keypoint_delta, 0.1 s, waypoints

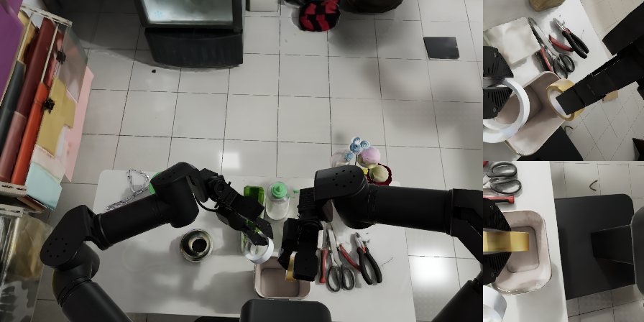R 117 1032 175, -2 96 -27, -99 2 15, 24. L 50 1055 250, 56 78 -29, -58 11 -81, 12. Camera 1262, -1 91 41, 100 2 0

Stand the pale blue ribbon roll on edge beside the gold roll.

R459520477492506524520505516 L459508535545463503526468487
